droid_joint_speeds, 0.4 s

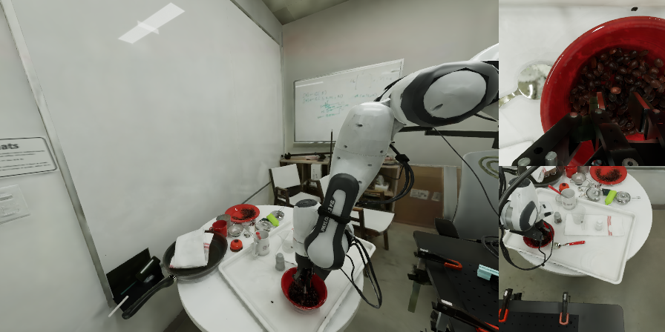R joints 11 52 -4 -117 18 169 10, 530 45 50, 0 0 -100, 31 95 0, 26. Camera 403 562 654, 53 -81 -24, -84 -53 -7

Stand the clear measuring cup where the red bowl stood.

[0.00, 0.00, 0.00, 0.00, 0.00, 0.00, 0.00, 0.70]
